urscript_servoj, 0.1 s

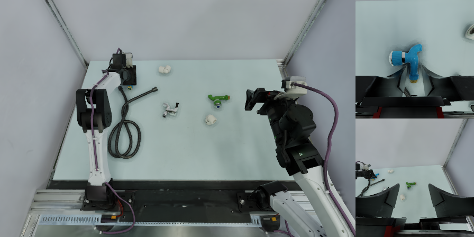R joints 15 41 42 -3 13 7, 299 -258 315, 100 4 -1, 4 -99 -10, 87. L joints -2 140 112 -19 0 0, 607 292 22, 68 -2 -73, -2 -100 0, 42. Camera -124 11 853, 51 2 -86, 1 -100 -2
servoj([0.2608, 0.7078, 0.7411, -0.0532, 0.2227, 0.1152]) # right
rq_move(0) # right
servoj([-0.0274, 2.4481, 1.9587, -0.3295, -0.0035, 0.0010]) # left
rq_move(132) # left

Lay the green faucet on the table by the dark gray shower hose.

servoj([0.2215, 0.8669, 0.8928, -0.1809, 0.0934, -0.0681]) # right
servoj([-0.0275, 2.4450, 1.9644, -0.3383, -0.0036, 0.0009]) # left
rq_move(131) # left
